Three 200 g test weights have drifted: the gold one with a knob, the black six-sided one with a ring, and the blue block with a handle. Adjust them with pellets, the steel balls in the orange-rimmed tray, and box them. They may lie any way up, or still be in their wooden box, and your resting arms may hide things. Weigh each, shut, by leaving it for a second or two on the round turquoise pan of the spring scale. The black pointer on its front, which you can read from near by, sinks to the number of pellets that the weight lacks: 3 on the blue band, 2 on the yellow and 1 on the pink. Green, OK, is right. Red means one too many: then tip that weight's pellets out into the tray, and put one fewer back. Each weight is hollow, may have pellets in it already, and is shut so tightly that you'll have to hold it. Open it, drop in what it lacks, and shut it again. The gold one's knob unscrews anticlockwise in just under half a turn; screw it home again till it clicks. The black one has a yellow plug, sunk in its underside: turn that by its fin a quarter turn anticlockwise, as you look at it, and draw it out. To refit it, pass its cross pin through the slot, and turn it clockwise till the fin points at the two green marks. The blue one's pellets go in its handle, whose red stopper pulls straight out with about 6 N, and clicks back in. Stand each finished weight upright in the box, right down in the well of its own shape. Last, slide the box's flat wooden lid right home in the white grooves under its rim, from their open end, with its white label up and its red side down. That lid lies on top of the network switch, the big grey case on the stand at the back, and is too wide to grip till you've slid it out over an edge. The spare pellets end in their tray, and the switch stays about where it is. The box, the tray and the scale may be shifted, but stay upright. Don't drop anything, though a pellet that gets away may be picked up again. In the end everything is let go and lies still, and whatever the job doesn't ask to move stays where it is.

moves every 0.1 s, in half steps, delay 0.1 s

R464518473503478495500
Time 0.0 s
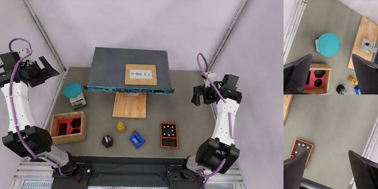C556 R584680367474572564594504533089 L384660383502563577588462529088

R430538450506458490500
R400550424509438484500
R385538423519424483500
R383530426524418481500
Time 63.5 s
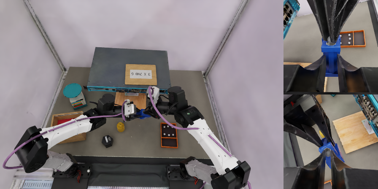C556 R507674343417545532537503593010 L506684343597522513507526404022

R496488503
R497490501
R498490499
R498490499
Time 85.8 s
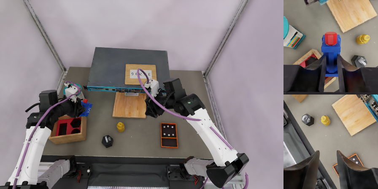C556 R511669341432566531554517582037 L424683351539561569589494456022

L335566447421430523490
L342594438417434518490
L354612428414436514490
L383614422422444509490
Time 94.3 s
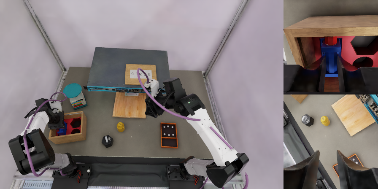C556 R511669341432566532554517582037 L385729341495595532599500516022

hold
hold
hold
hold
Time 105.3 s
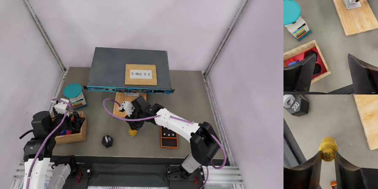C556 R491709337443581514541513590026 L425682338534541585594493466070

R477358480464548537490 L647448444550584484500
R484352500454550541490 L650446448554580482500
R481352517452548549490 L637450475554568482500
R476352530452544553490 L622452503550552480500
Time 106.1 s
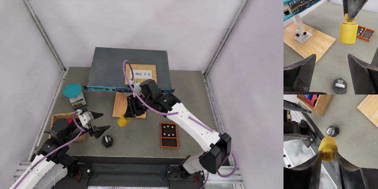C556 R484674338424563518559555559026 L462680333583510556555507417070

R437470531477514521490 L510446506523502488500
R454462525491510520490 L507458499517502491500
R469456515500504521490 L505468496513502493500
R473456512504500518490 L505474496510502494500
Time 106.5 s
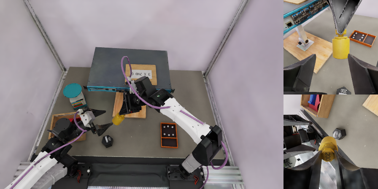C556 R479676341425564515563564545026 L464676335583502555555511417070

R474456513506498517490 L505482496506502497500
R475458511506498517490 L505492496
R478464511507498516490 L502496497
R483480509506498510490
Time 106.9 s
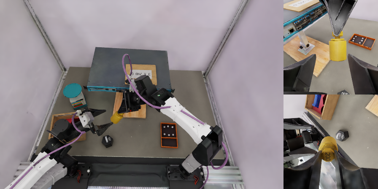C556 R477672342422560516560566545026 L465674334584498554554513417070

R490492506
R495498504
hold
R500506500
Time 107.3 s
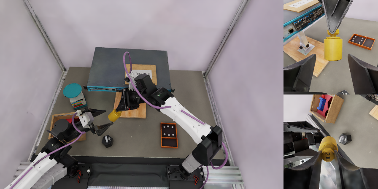C556 R475670343419557517557568547026 L465674334584498554554513417070

R501504498
R503504499
R503504499
R502504501
R502504501
R502504501
R502504501
R502504501
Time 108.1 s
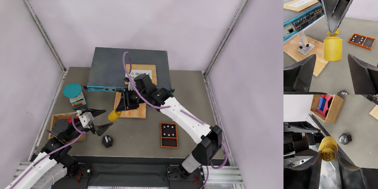C556 R475670342419557516557568547026 L465674334584499554554513417070

R502504501
R502504501 L499496502
R502504501 L499496502
R502504501 L500496500
R502504501
R502504501
R502504501
hold
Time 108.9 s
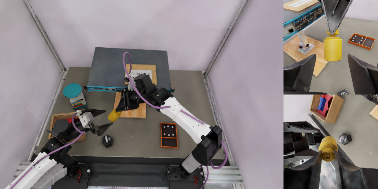C556 R475670343419557516557567547026 L465674334584499554554513417070

L512506507
L525512512
L524512514
L526512515
L521506516503500499500
L522506514
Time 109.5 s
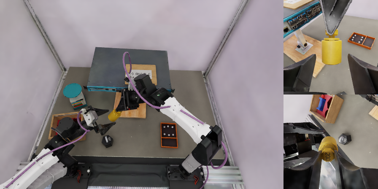C556 R475670343420557517557567547026 L468676336584501554554512416070

L517506510
L516502509
L516500509506500497500
L518498508506500497500
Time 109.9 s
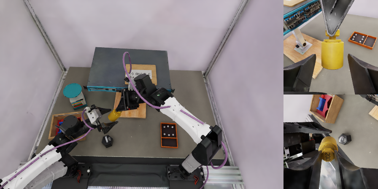C556 R475670343420557517557567547026 L470678338584503554553511416070

L518500508506500497500
L516502509
L510500506
L506498501
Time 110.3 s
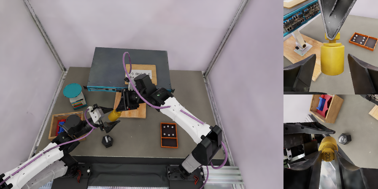C556 R475671343420557517557567547026 L473679339584502554554512416070

L505498498
L504500497
L504502497
L505504496
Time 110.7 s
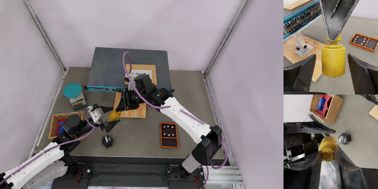C556 R475671343420557517558567547026 L473678340584501555554513417070

L505506496
L502510497
L500514500
L498516499
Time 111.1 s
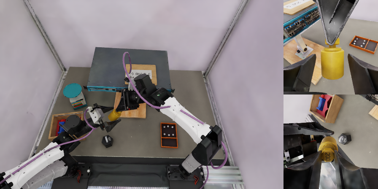C556 R475671343420557517558567547026 L474676339584498554554514417070

L498516499
L498510499
L498504499
hold
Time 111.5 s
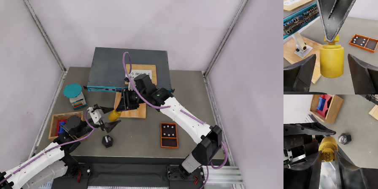C556 R475671343420557517558567547026 L474678339584500554553513417070

L499500502
L499500502497500501460
L500500500497500501460
L499500502499500502460
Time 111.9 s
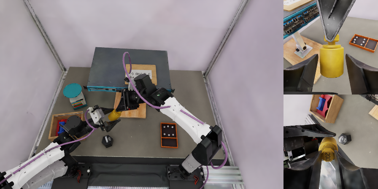C556 R475671343420557517558567547026 L474678339584500554553513416053

L499500502500500500460
L499500502498500499460
L500500500498500499460
hold
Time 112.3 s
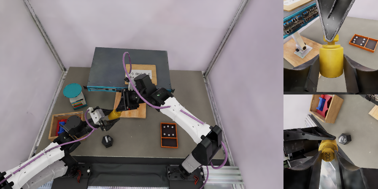C556 R475671343420557517558567547026 L474678339584500554553513416046

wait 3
R501500498497500501517
R501500498499500502517
R501500498500500500516
L500492500
L500484500505500496490
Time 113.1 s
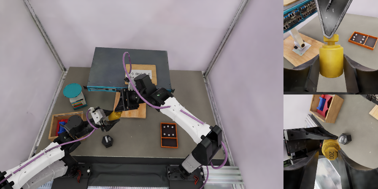C556 R475671343420557516557567547042 L474681339584503554553512416046

L500482500506500497490
L499482502506500497490
R512490502 L460494519495486497490
R523480504 L420508538484472500490
R552468501499508497500 L383522550471458502490
R579456498498516495500 L375538545459456505490
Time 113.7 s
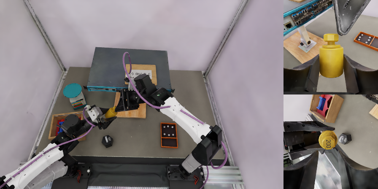C556 R476671342420558516558568546042 L466680344578503563562510422046

R612458487500530491500 L382550535450462507490
R631468474500540488500 L386548533449464506490
R643494465497550485500 L387540531454466504490
R647522465490556481500 L389540528458468502490
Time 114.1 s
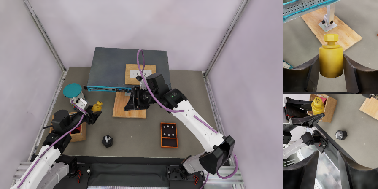C556 R490665341423558526563566539042 L443687353556520580582499443046

R645540473488560477500 L390536528459468500490
R645546478488562477500 L392530534462466499490
R645546478488562477500 L398500548466466499490
R647546474487562479500 L403474560470464500490
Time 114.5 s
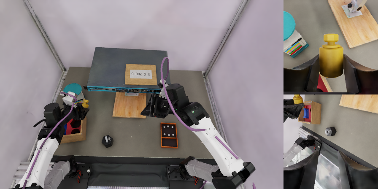C556 R511667335436563544575563520042 L423694359535538585594488467046

R634542473488558480500 L406450574474466502490
R622540474488554480500 L406438583476466503490
R595538477487542482500 L409452589472464501490
R579536482488536484500 L411472590467462498490
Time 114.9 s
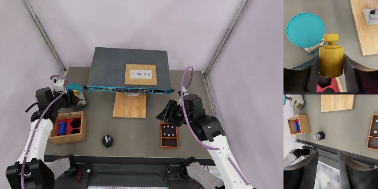C556 R529670331452566558580559498042 L408688372519549585598487486046

R552530488489524487500 L430512589460456498490
R534526492490514490500 L444542588453450502490
R520520497491510491500 L470558570457450508490
R516518500492508493500 L493562558461454513490
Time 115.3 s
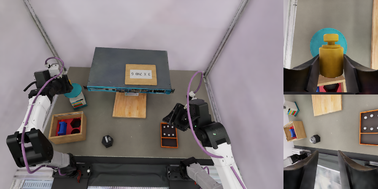C556 R535671329460568561581557490042 L396688389501562578599488509046

R514516499492506493500 L504538525474466511490
R513514498492506493500 L497512505484476507490
R512512500494506494500 L490492494493484505490
R509508500496504495500 L490482492498490503490
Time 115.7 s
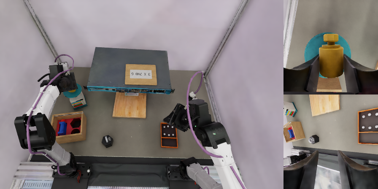C556 R537673329462570561582556487042 L397697394488573568597494523046

R506504501 L495482497
L499484497
L501484498
L503488499
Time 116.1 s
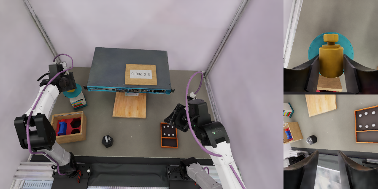C556 R538674329464572560583554485042 L395696394484573567596496527046

R497496501 L504496497
R497496501 L505502496
L505502498
R497496501 L504500500
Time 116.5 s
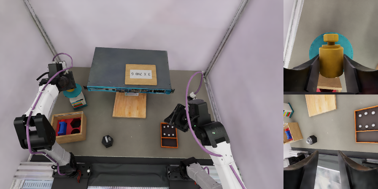C556 R538674329464572560583554485042 L395695394484573567596496527046

L504500500
hold
hold
hold
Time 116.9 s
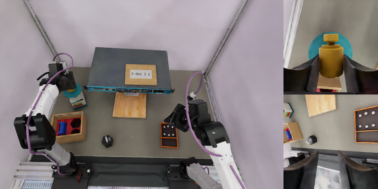C556 R538674329464572560583554485042 L396695394484573567596496527046

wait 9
L498514499497502498490
L498526499494502499490
L498530499494502499490
L497536498494500499490
L497542498494500499490
L497544498494500499490
L497536501
L496534503
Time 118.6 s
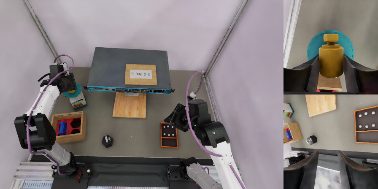C556 R538674329464572560583554485042 L396698393485574566596496527046

L495536504
L496540503
L496540503
L496532503
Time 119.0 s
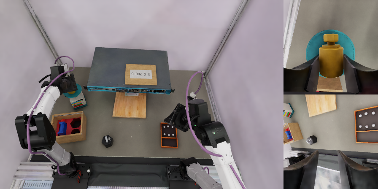C556 R538674329464572560583554485042 L396699393485574566596496527046

L496530503
L497532498492500498490
L497532496492500498490
L497532496492500498490
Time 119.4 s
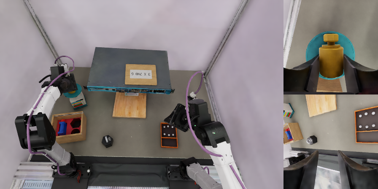C556 R538673329464571560583554485042 L396699394484573567596496527046

L497532496492500498490
L497530496492500498490
L497524496494502499490
L500514496
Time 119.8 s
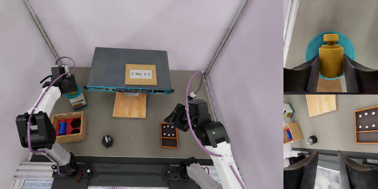C556 R538673329464571560583554485042 L396702394485574566596496527046

L500504496
L500500496
L500500496
L500500496
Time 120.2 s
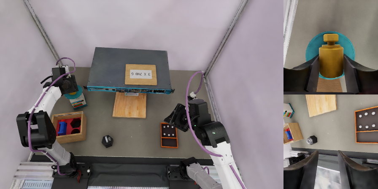C556 R538673329464571560583554485042 L396703394485574565596496527046

L502500497
L502500497
L500500496
hold
hold
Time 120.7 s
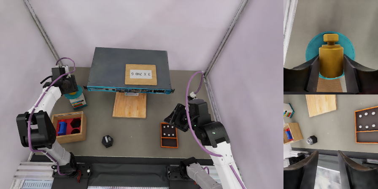C556 R538673329464571560583554485042 L396703394485574565596496527046

hold
hold
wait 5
L501500498498498499525
L501498498498498499525
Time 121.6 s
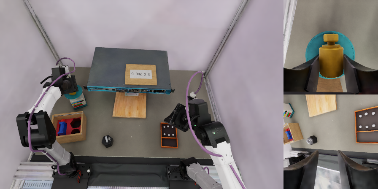C556 R538673329464571560583554485042 L396703394486575565596496526046

L498498499500498500524
L498494503
L498492508
L498492508
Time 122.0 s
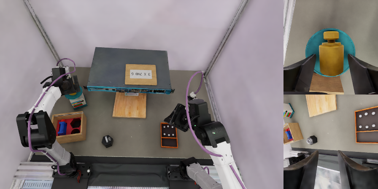C556 R538673329464571560583554485042 L396704393486576563596496526070

L498492508
L498492508
L498492508
L498492508
L499494506
L497494505
L498496503
hold
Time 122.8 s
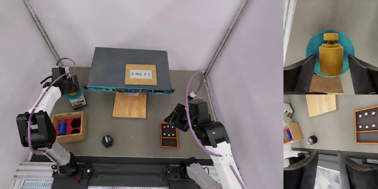C556 R538673329464571560583554485042 L396704393486575564596496526070

hold
hold
hold
hold
hold
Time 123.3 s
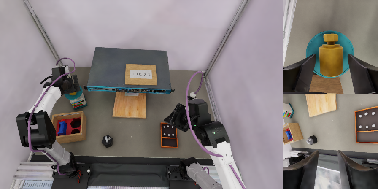C556 R538673329464571560583554485042 L396703394486575565596495526070

hold
hold
hold
hold
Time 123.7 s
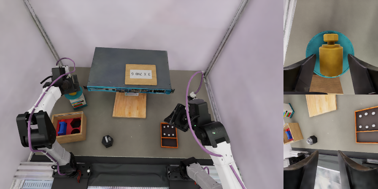C556 R538673329464571560583554485042 L396703394486575565596495526070

hold
hold
hold
hold
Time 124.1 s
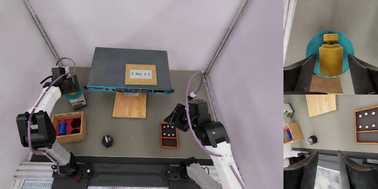C556 R538673329464571560583554485042 L396703394486575565596495526070

hold
hold
hold
hold
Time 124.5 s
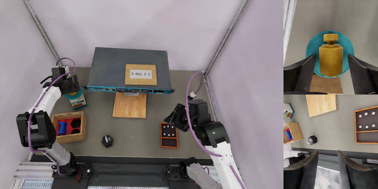C556 R538673329464571560583554485042 L396703394486575565596495526070

hold
L498474495503500499500
L497448489506498497500
L493438487512498486500
L488434489517496477500
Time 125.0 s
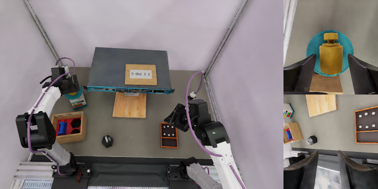C556 R538673329464571560583554485042 L396701393486574566596495527070

L490456494514498476500
L502484497509502475500
L517506498504508477500
L522516498501510478500
